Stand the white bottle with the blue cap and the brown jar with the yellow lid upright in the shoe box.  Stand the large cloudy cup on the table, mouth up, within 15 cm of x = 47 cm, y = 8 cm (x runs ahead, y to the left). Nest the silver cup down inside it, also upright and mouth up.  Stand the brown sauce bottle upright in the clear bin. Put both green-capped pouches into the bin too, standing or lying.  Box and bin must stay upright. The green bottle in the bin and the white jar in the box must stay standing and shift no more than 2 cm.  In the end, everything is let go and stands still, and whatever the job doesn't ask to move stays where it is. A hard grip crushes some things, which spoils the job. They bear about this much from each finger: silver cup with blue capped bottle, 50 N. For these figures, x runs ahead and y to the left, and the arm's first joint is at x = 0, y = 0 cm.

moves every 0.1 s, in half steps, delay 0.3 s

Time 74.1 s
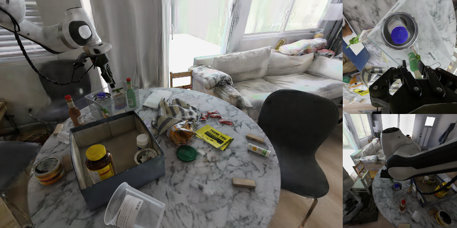C535 R423597450524597505480500598037e376499336

R483482395496554493500
R482482399496554493500
R482482405496552493500
R483482416495546494500
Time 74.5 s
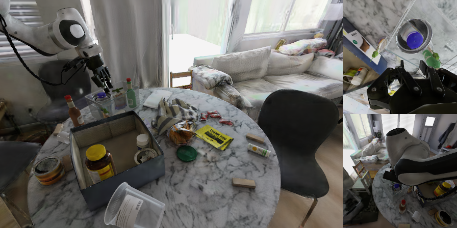C535 R422597437528596497507501600046e373492330

R486482427497540495500
R489482438497532497500
R490482449497526497500
R490480457497522497500
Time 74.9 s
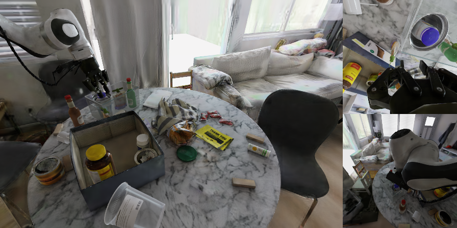C535 R420597425530595489533501594046e370488326

R490480464497518497500
R491482468497516497500
R490482470497514497500
R491482472496512499500
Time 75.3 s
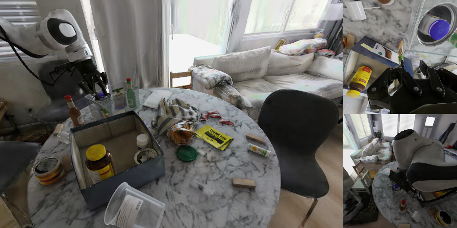C535 R420597419529594485546500589046e370486323

R491482472496512499500
R494480479498508499500
R492480483
R493480488
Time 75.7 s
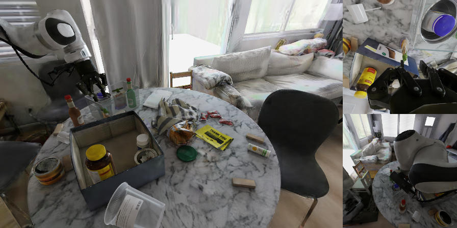C535 R419597416529594483552500585046e369485322

R493482490
R492482491
R493484494
R493484494
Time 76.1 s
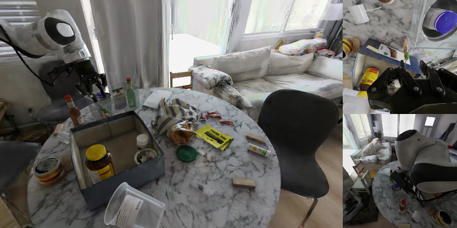C535 R419597414529594482554499584046e369484321

R497488495
R499494498
hold
hold
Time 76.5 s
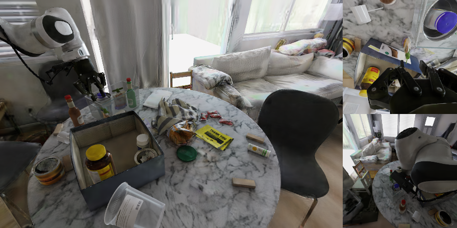C535 R418595414529594482554500584046e369484320

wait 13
R506516500
R511530497
R516548494
R523562494
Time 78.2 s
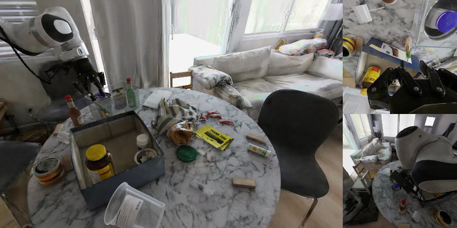C535 R418595413529594481554500584046e369484320

R523566492
R523564492
R521554494
R518544497
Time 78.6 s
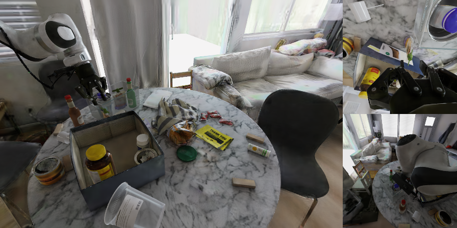C535 R420601412529594480554501584046e369485322

R513530498
R510520501
R508510502
R505506504
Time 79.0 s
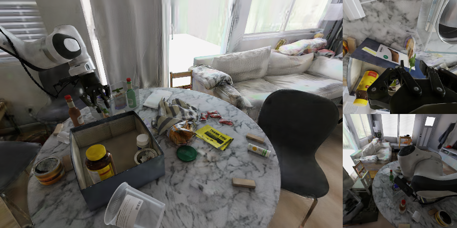C535 R422609410529593479554502584046e370487325

R505502504
R505502504
R505502504504500501460
R505502504504500501460
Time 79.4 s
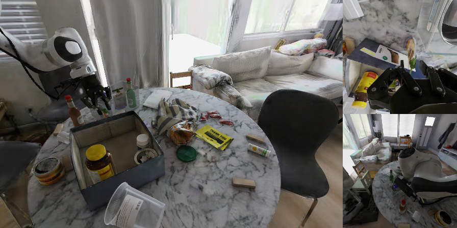C535 R423611410529593479554502584046e370488326

R504502501504500501460
R502502501502500501468
R498502499500498500478
R496500501500498500485
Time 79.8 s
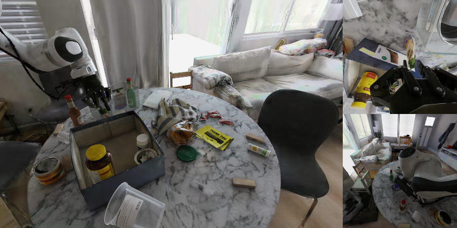C535 R423611410529594480554501584027e371488326

R496500499500500500485
R496500499500500500485
hold
hold
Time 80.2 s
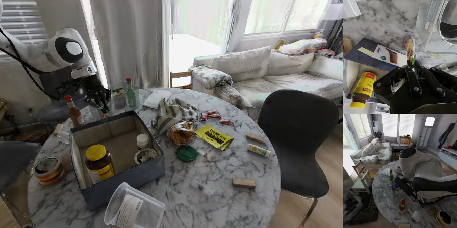C535 R424611410529594481554500584015e371488325

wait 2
R495476494
R494454492
R496414493
R496378491
R499350489
R498336491
R498334493
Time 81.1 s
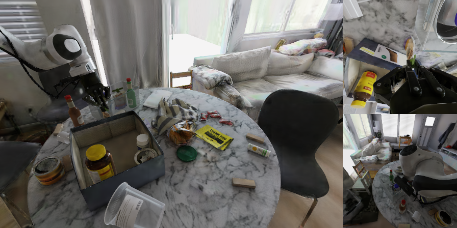C535 R423607411529594482554499584015e371486323

R497340495
R499388496495496503490
R499434498495496503490
R499472498493496502490
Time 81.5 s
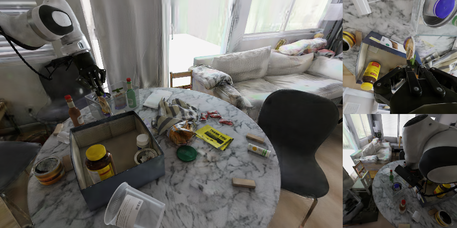C535 R423585410529594483555498583015e370480314

R499490498491498502490
R498492499493498502490
R498492501493498502490
R498492506
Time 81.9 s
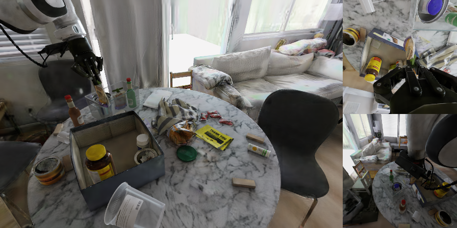C535 R423575409529594484555497583015e370478310

R500492506
R502496507
R501500504
hold
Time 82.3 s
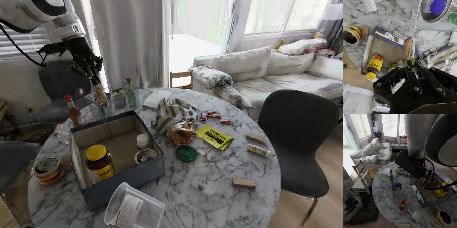C535 R423574409529594481554500584015e370478310

hold
hold
hold
hold
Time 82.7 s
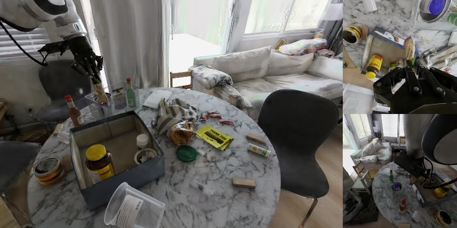C535 R423574410529594481554501584015e370479312

R499496516500488500490
R500490535500474500490
R501486561501462498490
R502486580502452499490
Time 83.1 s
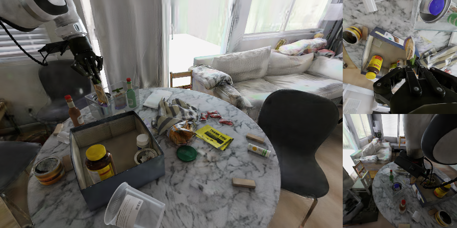C535 R423574410528594481554501584015e370479312

R504490593503446497490
R506494600503444497490
R508496600503444497490
R510498601503442497490
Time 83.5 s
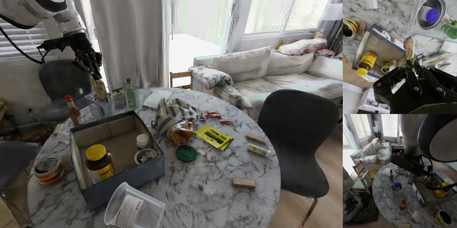C535 R422571417530594486537502593015e369480314

R512500601503442497490
R512500601502442499490
R512502603502444499490
R510504607504444501490
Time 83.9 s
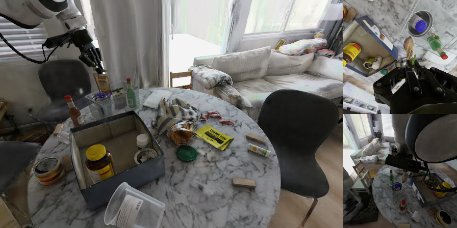C535 R422570430533594495509502600015e369483319

R510506609504444501490
R510508609504444501490
R508510609504442499490
R508510607506442500490
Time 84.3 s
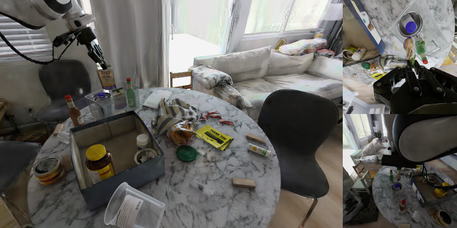C535 R422569443533594504480503598015e370487325

R508512607506444502490
R508512607506444502490
R509518605506444502490
R509524605506444502490
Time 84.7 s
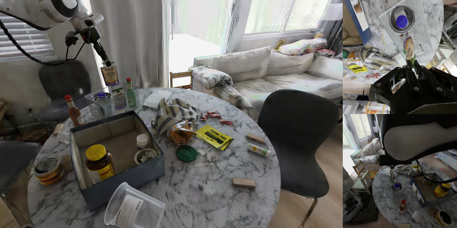C535 R422570454531594513456503590015e373492330

R510542588506456500490
R512558574506468500490
R512576553508480500490
R508588538508490502490
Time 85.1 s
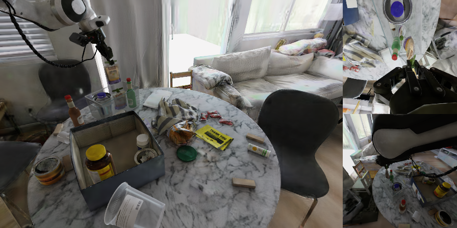C535 R421573468524595521430503571015e377501338

R507592525508494502490
R506592516506498502490
R505586512506498502490
R504576507506500502490
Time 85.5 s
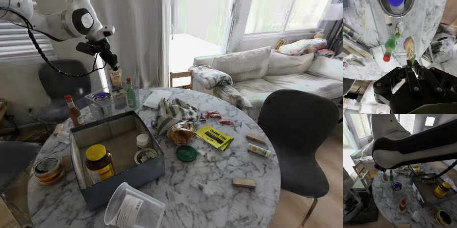C535 R422585474522595523423503563015e379509343

R505558506508500500490
R505546504508500500490
R504536499506502500490
R505530497506502500490
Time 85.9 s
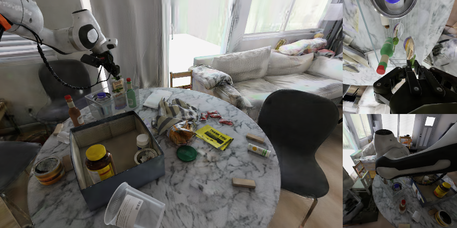C535 R422599475522595523422502562015e380514346

R505524497506502500490
R505522497506502500490
R505520497506502500490
R505520497506502500490
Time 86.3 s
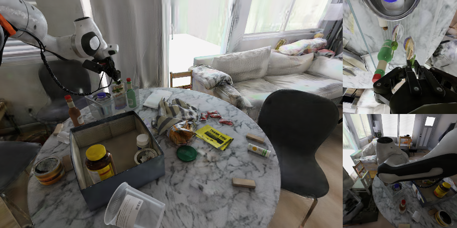C535 R422605475521595524421502562015e380516347

R505514497506502500490
R505514497506504500490
R505514497506504500490
R505510497506504500490
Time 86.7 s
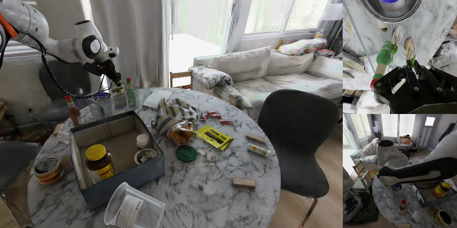C535 R422608475521595524421502561015e380517347

R507508498506504500490
R507504498506504500490
R507502498506504500490
R506502500506504500490
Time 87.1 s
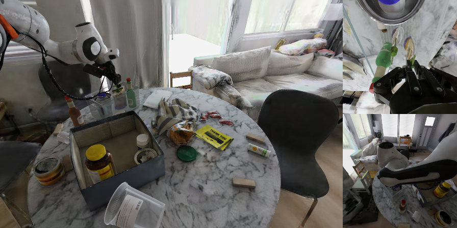C535 R422609475521595524421502561015e380517347

R506502500506504500490
R505502497
R501498496
R499496496
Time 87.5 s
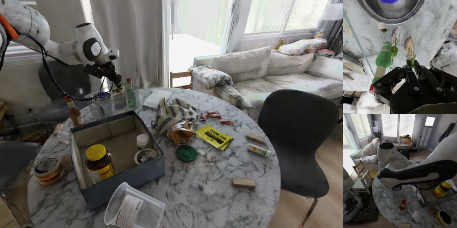C535 R422610475521595525421501562015e381517347

R496496493
R496496493
R497496495
R499496496
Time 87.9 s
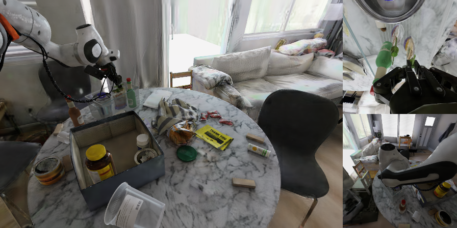C535 R423610475521594527422500563015e381517347

R501496498
hold
hold
hold
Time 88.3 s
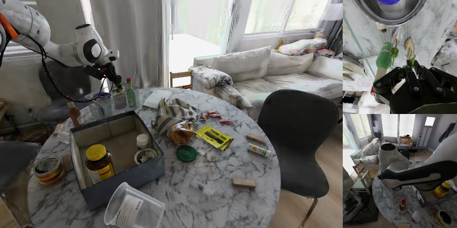C535 R422610475521594527422500563015e381516346

hold
hold
R500500500498500499521
R500500500498500499521
R500500500498500499521
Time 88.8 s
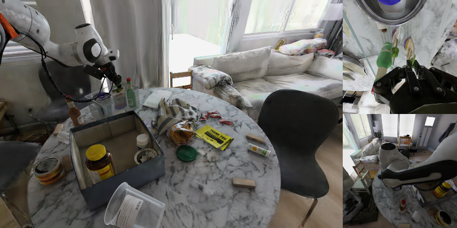C535 R422610475521594527422500563015e381516346

R500498500498500499512
R499474498
R499448498
R494428486495494503500
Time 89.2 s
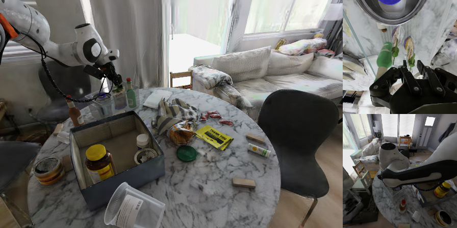C535 R423609475521594527422500563035e381515346

R489416474491490504500
R479430450485480508500
R471448429478472512500
R463470412477468514528
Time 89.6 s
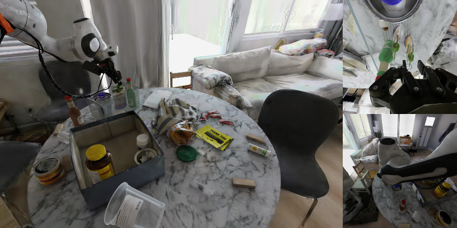C535 R422603474521594526422501563036e381512344

R458482402477468516528
R454490401478470517525
R455492404478472517515
R457494412481474515506
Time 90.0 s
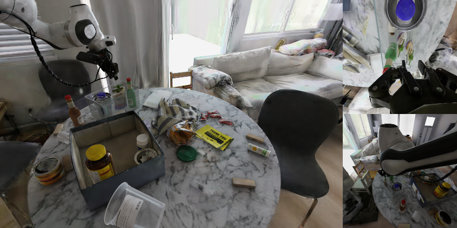C535 R420593466516597519415504553044e381505339

R464494425483476516500
R468496437487480515500
R475496449490482514500
R479498458492486512500
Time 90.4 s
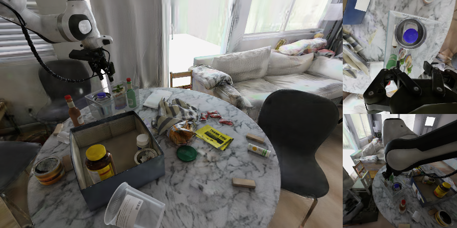C535 R414592453509599509409505541064e381498334

R480498467493488510500
R483500472495490509500
R484500477495490509500
R484500477497492510500
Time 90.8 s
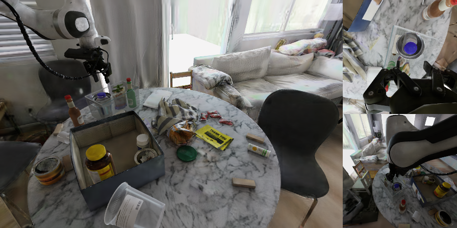C535 R412591446505600503406504533064e381494330

R485498479497492512500
R487498482497494510500
R491498489500496508500
R492498493500496508500
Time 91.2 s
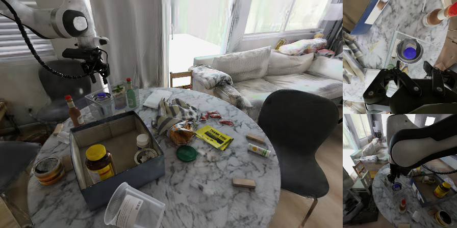C535 R410591443504600500404504529064e381493329

R490500497500498508500
R492500498502498509500
R494500500502498507500
R496500501502498507500
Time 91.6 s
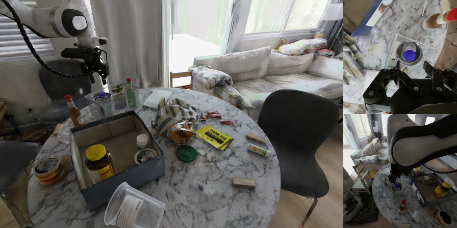C535 R410590441503600499404504527064e381492328

hold
hold
hold
hold
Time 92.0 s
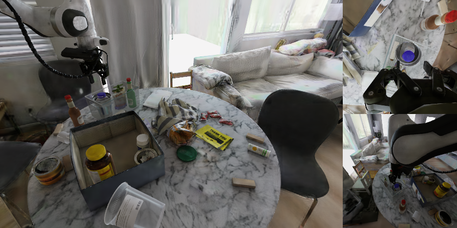C535 R409590441500600499404501527064e381492328

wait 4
R502518501
R501536502
R501556504
R502572507
R505576510
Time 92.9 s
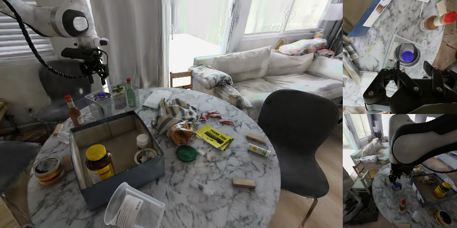C535 R408591440499600499403499526064e381492328

R507574512
R509562513
R508552515
R510534515
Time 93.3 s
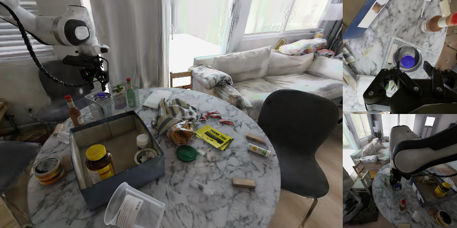C535 R408599439499600499403499526064e382493329

R511522514
R511514514
R511510514
R511510514501500496460
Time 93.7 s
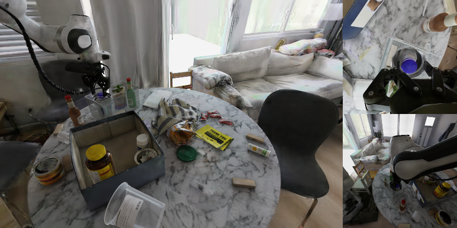C535 R407605439498600499403498526064e383495331

R511510514501500496460
R509510511501500496460
R509510511501500496460
R505508510499500496460
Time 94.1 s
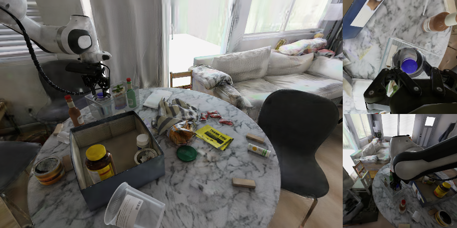C535 R408605440498600499404498526056e383496331

R506506508499500496460
R504506507499502498460
R503506505
R503508503
